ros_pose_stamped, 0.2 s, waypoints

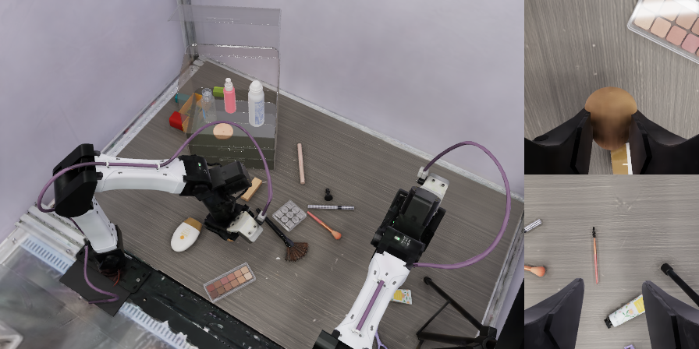R 372 -309 227, 77 -1 -64, -1 -100 1, 51. L 204 67 89, -2 -45 -89, -100 8 -1, 28. Camera -231 -288 1215, 47 28 -84, 51 -86 0
right_pose: {position: {x: 0.3718, y: -0.3092, z: 0.2266}, orientation: {x: 0.906, y: -0.004, z: 0.424, w: 0.005}}
right_gripper: {position: 0.0510}
left_pose: {position: {x: 0.2038, y: 0.0668, z: 0.0889}, orientation: {x: 0.658, y: -0.717, z: 0.161, w: 0.164}}
left_gripper: {position: 0.0278}

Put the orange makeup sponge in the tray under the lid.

right_pose: {position: {x: 0.3720, y: -0.3090, z: 0.2269}, orientation: {x: 0.906, y: -0.004, z: 0.424, w: 0.005}}
right_gripper: {position: 0.0516}
left_pose: {position: {x: 0.2197, y: 0.0818, z: 0.1015}, orientation: {x: 0.741, y: -0.623, z: 0.190, w: 0.163}}
left_gripper: {position: 0.0168}
